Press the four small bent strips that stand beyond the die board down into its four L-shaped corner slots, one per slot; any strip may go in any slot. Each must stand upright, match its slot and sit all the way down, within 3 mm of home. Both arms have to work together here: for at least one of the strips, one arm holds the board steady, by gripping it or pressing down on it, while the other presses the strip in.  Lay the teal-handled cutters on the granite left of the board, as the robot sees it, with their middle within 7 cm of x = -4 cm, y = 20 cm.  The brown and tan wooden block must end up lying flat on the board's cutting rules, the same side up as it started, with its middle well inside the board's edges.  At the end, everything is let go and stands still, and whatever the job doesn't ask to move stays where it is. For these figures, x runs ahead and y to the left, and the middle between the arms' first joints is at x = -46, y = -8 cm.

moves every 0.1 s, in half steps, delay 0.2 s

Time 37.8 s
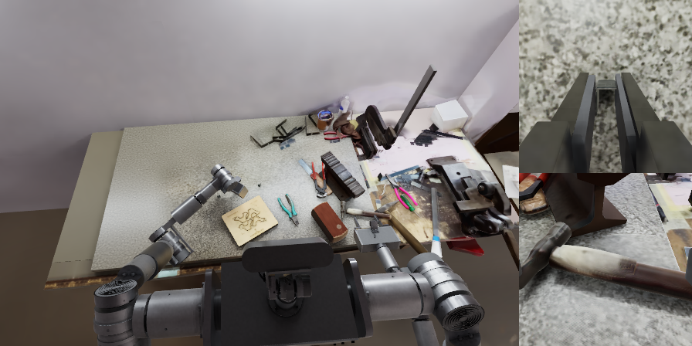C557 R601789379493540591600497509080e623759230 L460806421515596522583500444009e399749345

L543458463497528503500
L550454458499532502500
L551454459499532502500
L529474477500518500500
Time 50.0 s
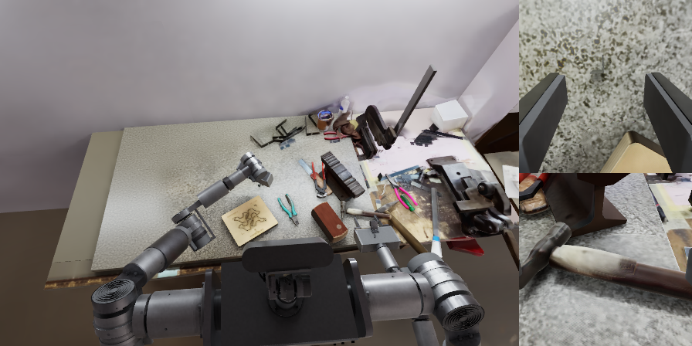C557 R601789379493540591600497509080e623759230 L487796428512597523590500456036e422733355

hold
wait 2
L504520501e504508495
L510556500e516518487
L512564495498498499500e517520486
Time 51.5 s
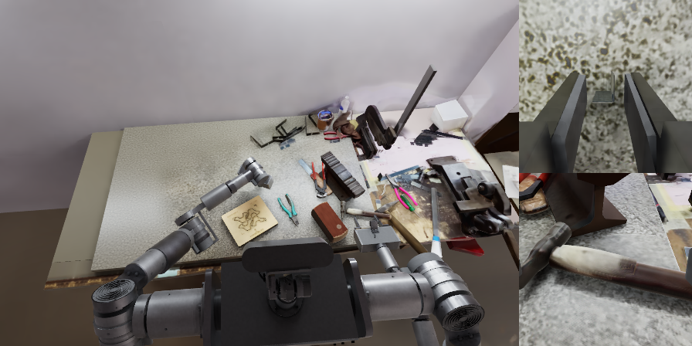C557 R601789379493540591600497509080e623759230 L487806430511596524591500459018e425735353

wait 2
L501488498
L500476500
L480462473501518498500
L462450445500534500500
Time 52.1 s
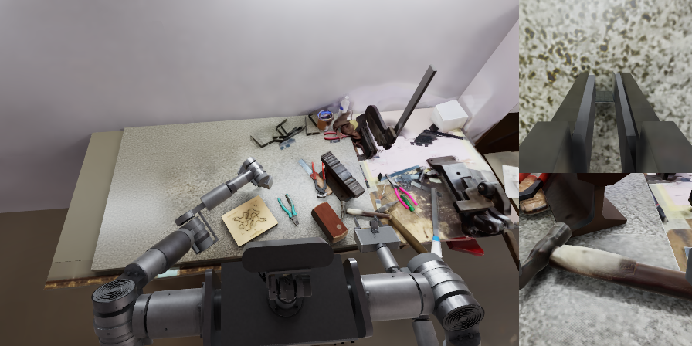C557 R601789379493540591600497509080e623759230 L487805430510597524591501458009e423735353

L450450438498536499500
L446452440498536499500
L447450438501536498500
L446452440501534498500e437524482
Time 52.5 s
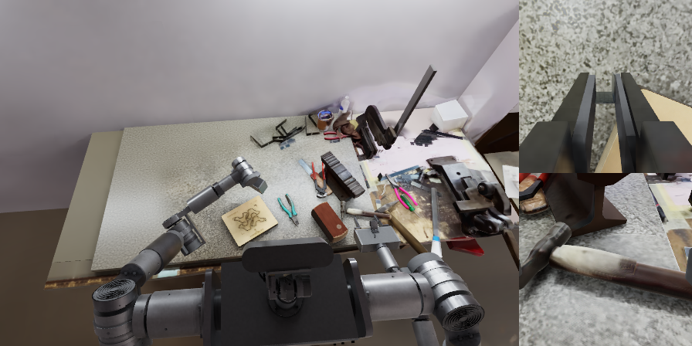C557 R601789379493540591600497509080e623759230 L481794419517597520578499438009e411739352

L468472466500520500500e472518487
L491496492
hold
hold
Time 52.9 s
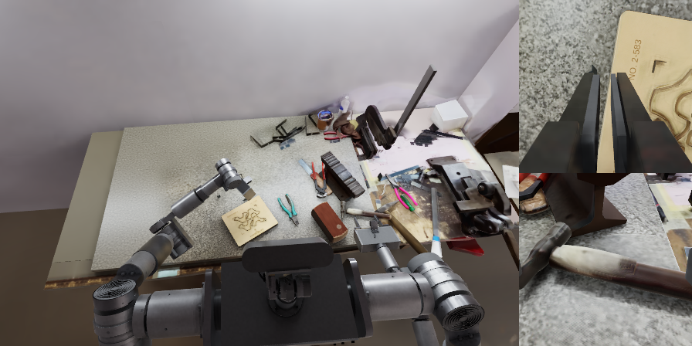C557 R601789379493540591600497509080e623759230 L473786409521597516565499424004e400743350

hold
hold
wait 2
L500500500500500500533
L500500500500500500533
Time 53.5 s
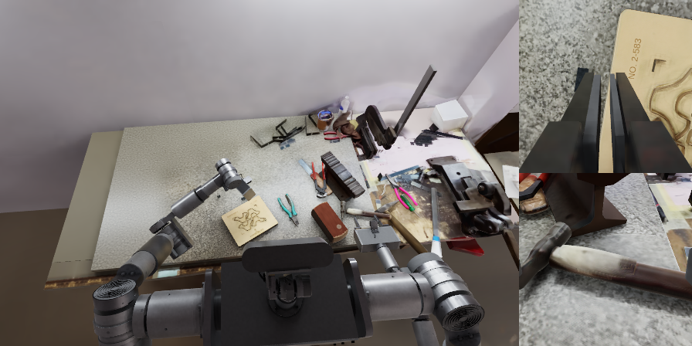C557 R601789379493540591600497509080e623759230 L473786409520597516565499424004e400743350

L500500500500500500514
hold
hold
hold
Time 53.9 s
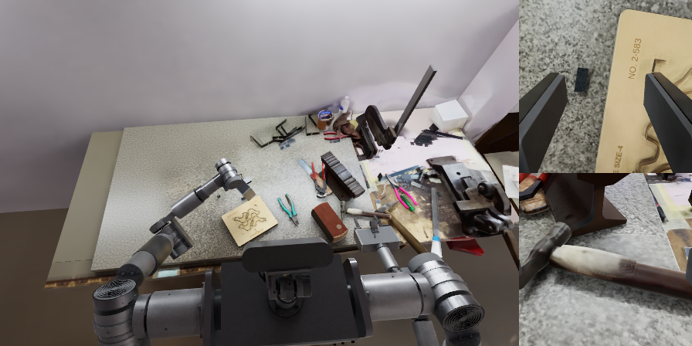C557 R601789379493540591600497509080e623759230 L473786409520597516565499424037e400743349

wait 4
L498508499501502496500e491508492
L491528498503506487500e468528473
L478550495505510478500e440550450
L462562489510510472500e419564425
L445562485517510473500e404568406
L437554482520510475500e402558399
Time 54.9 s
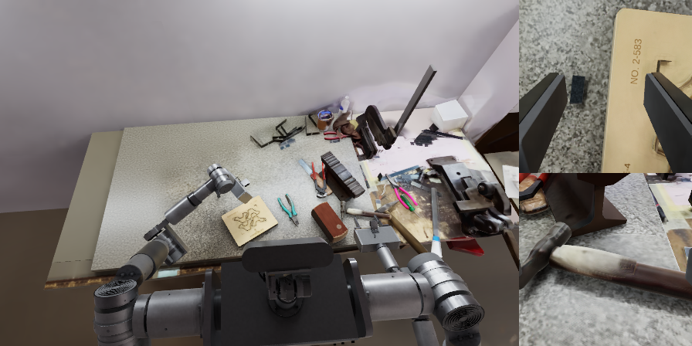C557 R601789379493540591600497509080e623759230 L471792409534592519559494419037e392749343

L434540482521508481500e412542402
L439528483519504487500e430528419
L460518485511502493500e455514448
L482510490e482504480
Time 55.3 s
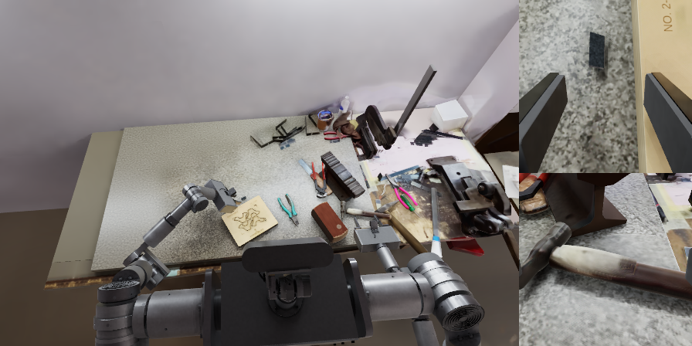C557 R601789379493540591600497509080e623759230 L460800407551581529552498414037e375760325

L494504498
hold
hold
hold
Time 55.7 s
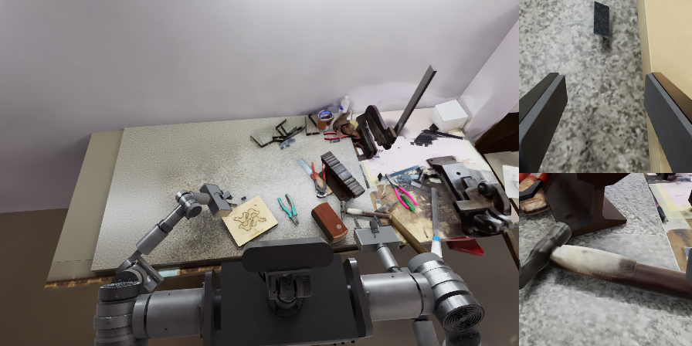C557 R601789379493540591600497509080e623759230 L457802405553579531551500414037e370762319

L502500501500500500487
L503502503501500498487
L503502503501500498495
L503502503
L504502501501500498500
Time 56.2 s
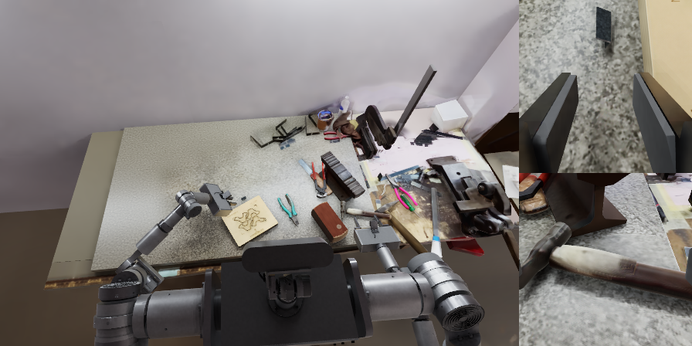C557 R601789379493540591600497509080e623759230 L457802406554578532551500414026e370762319

L504502501
L504504501
L505502504500500497500
L503502503
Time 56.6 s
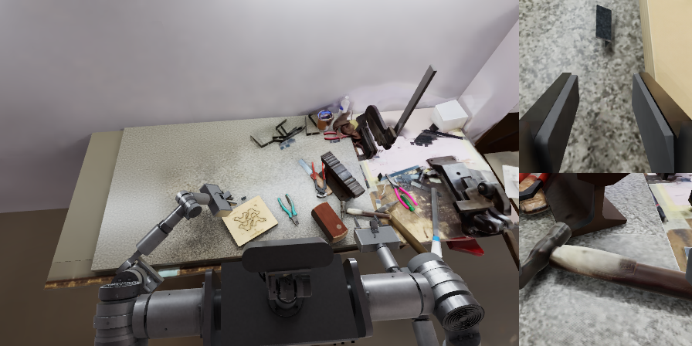C557 R601789379493540591600497509080e623759230 L457802406554578532551500414025e370762319

L503502503
L503502503501500498500
L503502503
L503504500
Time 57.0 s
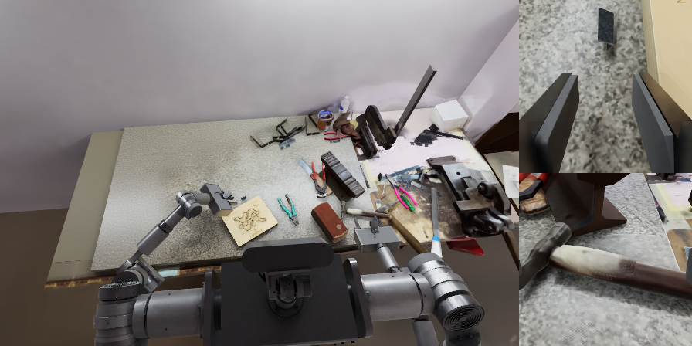C557 R601789379493540591600497509080e623759230 L458803407555577533551500414025e370762319

L503502503
L506502502501500498500
L505502504
L503504503
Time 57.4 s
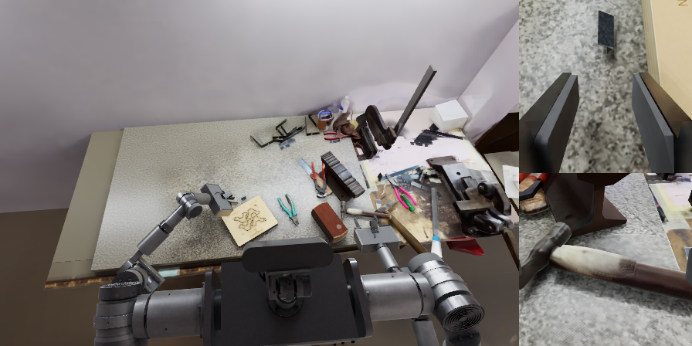C557 R601789379493540591600497509080e623759230 L459803407556576533551500414025e371763318

L504502501501500498500
L504502501
L504504501500500497500
L505502504
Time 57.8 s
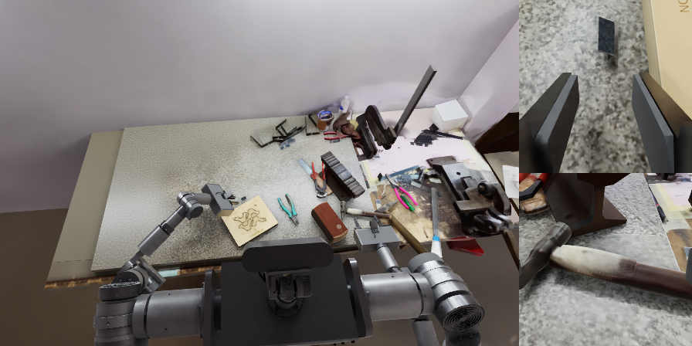C557 R601789379493540591600497509080e623759230 L459803408556575534551500414025e371763318

L503502503
L503502503501500498500
L505502504
L504502501
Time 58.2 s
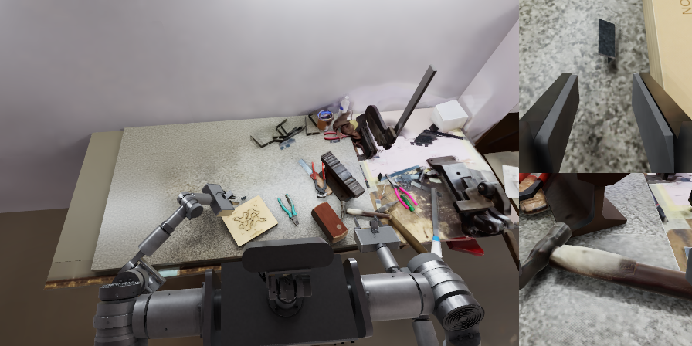C557 R601789379493540591600497509080e623759230 L460804408557574534551500414025e371763318

L504500501501500498500
L503502503
L504504501
L505502504501500498500
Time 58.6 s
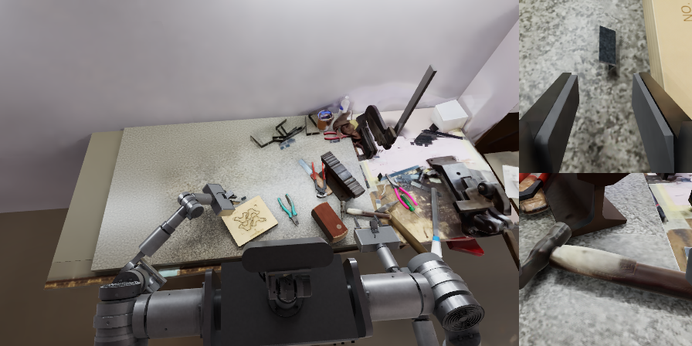C557 R601789379493540591600497509080e623759230 L461804409558574535551500414025e372764317

L505502504
L504502501
L504502501500500497500
L503502503
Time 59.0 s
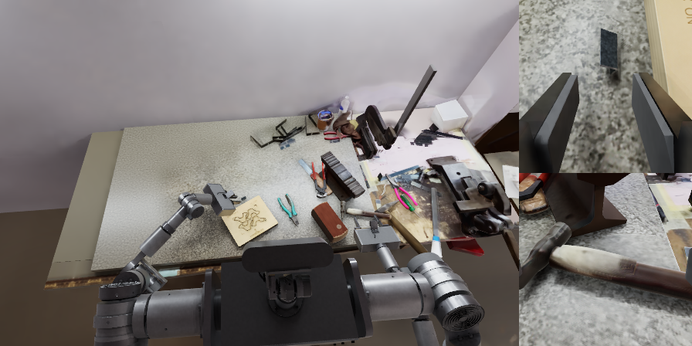C557 R601789379493540591600497509080e623759230 L462804409559573535551500414025e372764317

L503502503501500498500
L505502504
L504504501
L504502501501500498500
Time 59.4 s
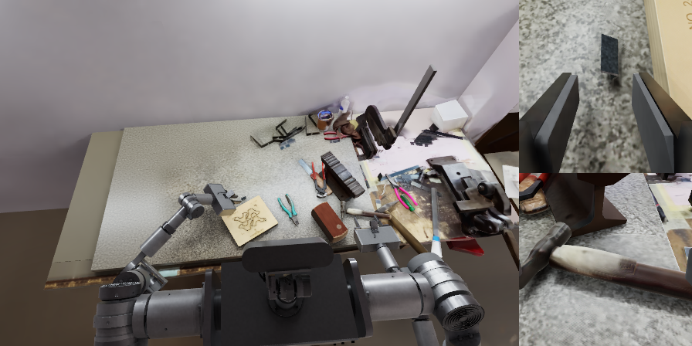C557 R601789379493540591600497509080e623759230 L462805410560572536551500414025e373764317

L505502504
L503502503
L504502501
L504502501
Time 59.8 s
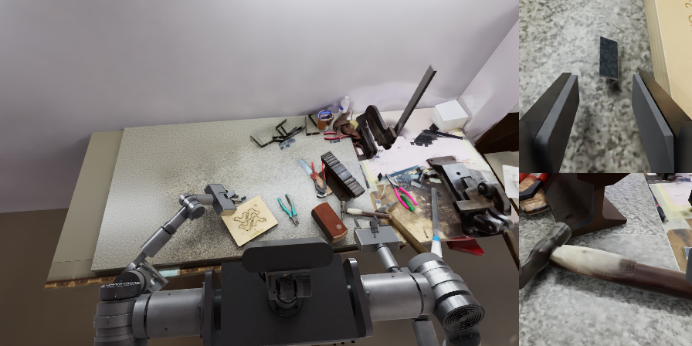C557 R601789379493540591600497509080e623759230 L463805410560571536551500414025e373765317

L504502501
L503502503
L505502504
L505502504
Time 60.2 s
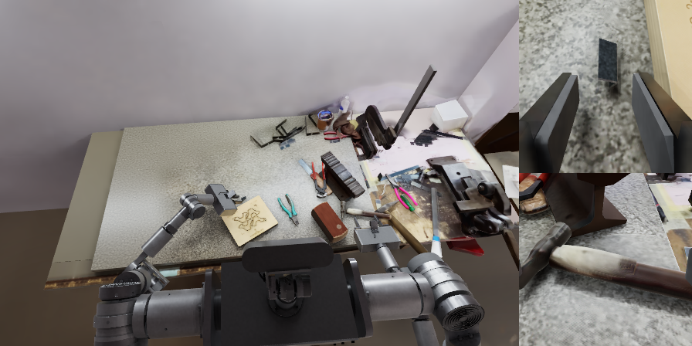C557 R601789379493540591600497509080e623759230 L464806410560571536551500414025e374765317

L506502502
L504502501
L504502501
L505502504
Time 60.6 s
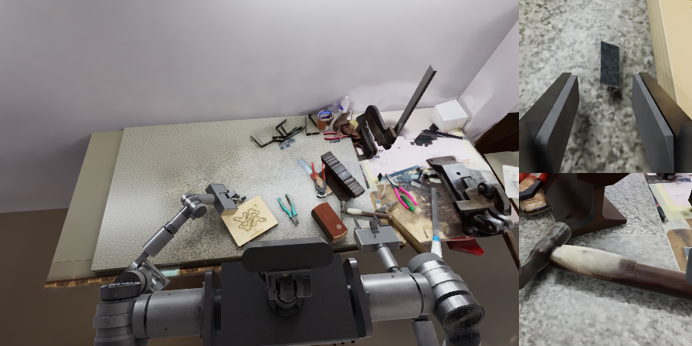C557 R601789379493540591600497509080e623759230 L464806411560571536551500414025e375765317

L505502504
L503500503
L504502501
L506502502
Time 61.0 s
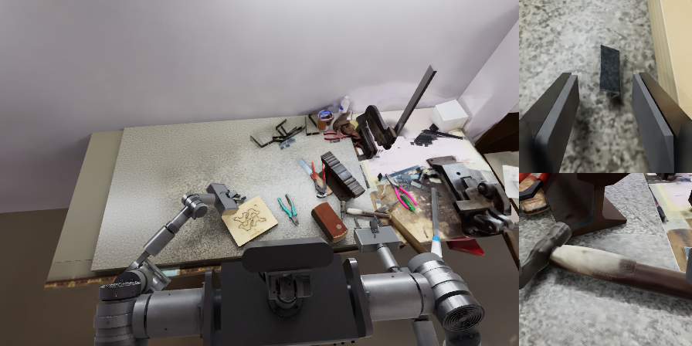C557 R601789379493540591600497509080e623759230 L465807412560571536551500414025e375765318

L505502504
L505502504
L506502502
L504502501
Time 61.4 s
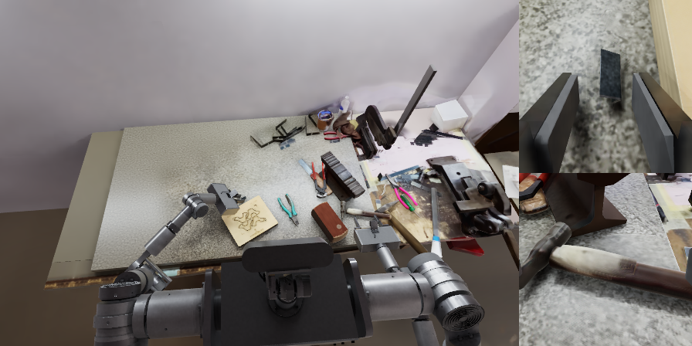C557 R601789379493540591600497509080e623759230 L466807412560571536551500414025e376765318

L503500503
L503502503
hold
hold
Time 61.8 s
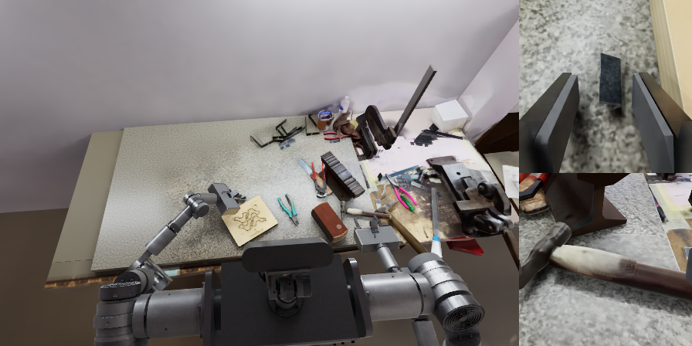C557 R601789379493540591600497509080e623759230 L467807412560571536551500414025e377765318

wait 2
L504502498500500500495
L507506495498500499495
L507504495498500499484
L501500498500500500485
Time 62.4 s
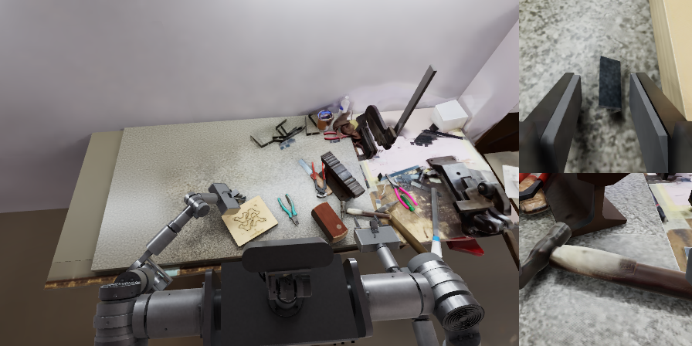C557 R601789379493540591600497509080e623759230 L467808413560571536551500414022e377765319

hold
hold
hold
L501482498
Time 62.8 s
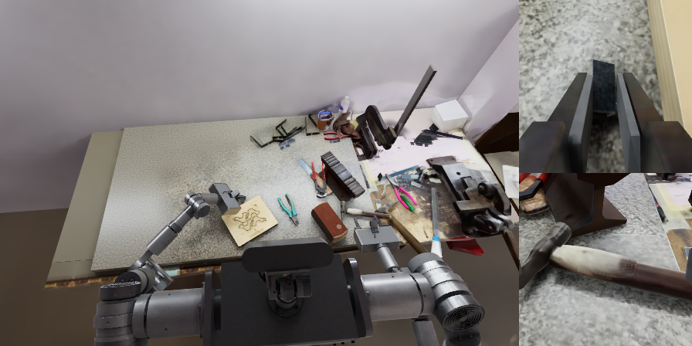C557 R601789379493540591600497509080e623759230 L468808413561571536551500414010e378765319

L500462500
L500454500
L500450503
L500470503
L500490503
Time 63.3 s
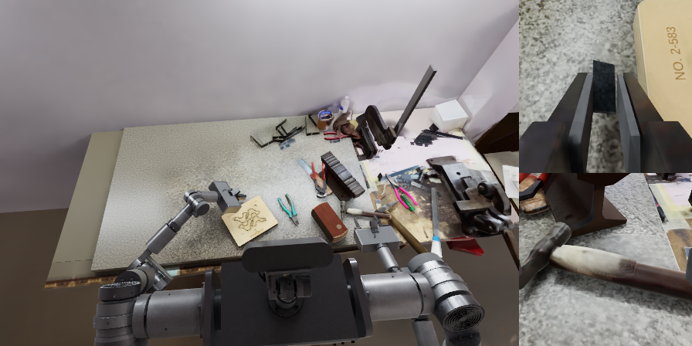C557 R601789379493540591600497509080e623759230 L468801412561571536551499414010e377764320

hold
hold
L490498497486494501490
L482498493473488501491
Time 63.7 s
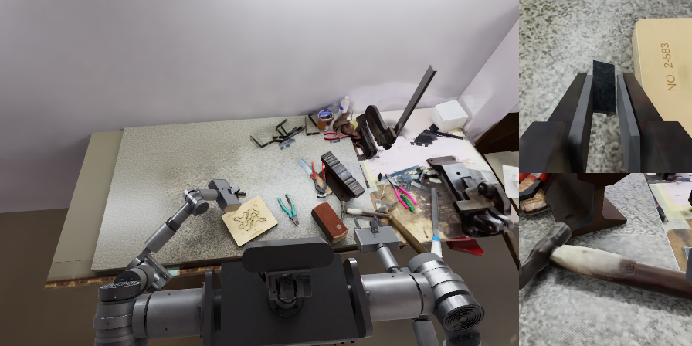C557 R601789379493540591600497509080e623759230 L469798412561571536551500414010e377763322

L483492496473486501491
L481494495473486501491
L481494495473486501491
L480496496472486503491
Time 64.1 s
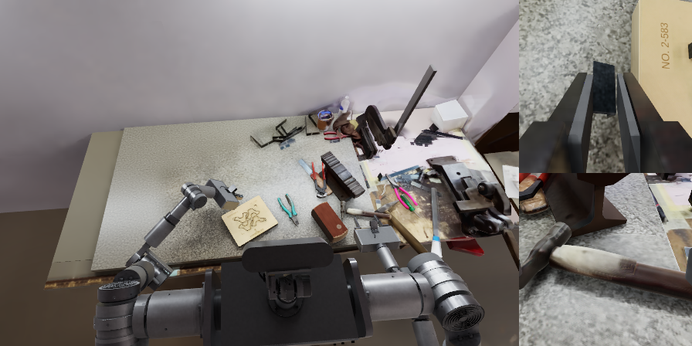C557 R601789379493540591600497509080e623759230 L464799409557578527558484420010e377761326

L480496496472484503491
L480494496475484502491
L481496495475484502491
L481498495473482504491
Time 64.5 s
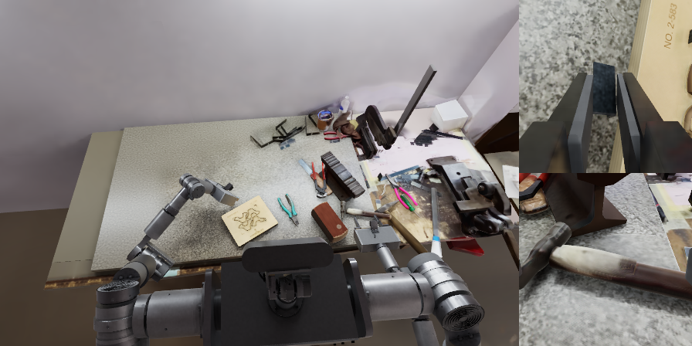C557 R601789379493540591600497509080e623759230 L460799407553583515568469433010e379757331

L481498495473482504491
L483498496473482504491
L480498496473482504491
L481498495473482504491
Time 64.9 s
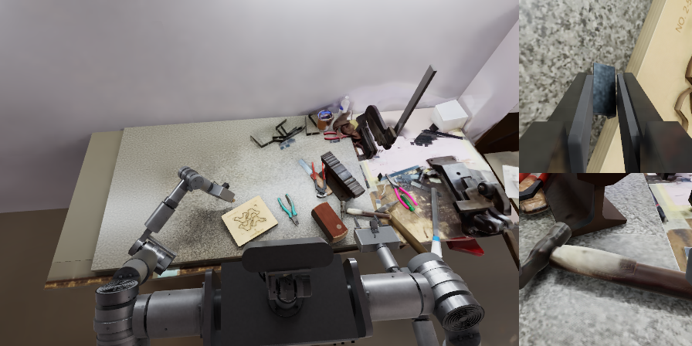C557 R601789379493540591600497509080e623759230 L455799405549587504577459451010e380754335

L481500495475482505491
L481500495475480505491
L481500495475480505491
L481498495478480505491
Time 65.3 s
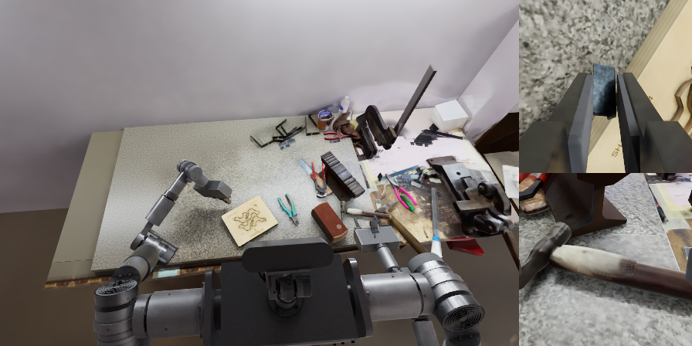C557 R601789379493540591600497509080e623759230 L451799404546588493584454472010e382750339

L481500495478480505491
L481502492475480505491
L481502492475480505491
L481502495476480507491
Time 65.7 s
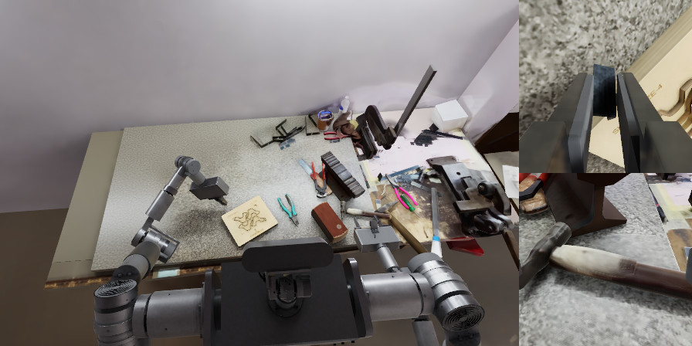C557 R601789379493540591600497509080e623759230 L446800402544588483589454495010e383748342

L481502495476478507491
L482500493476478507491
L481502492476480507491
L481502495478480505491
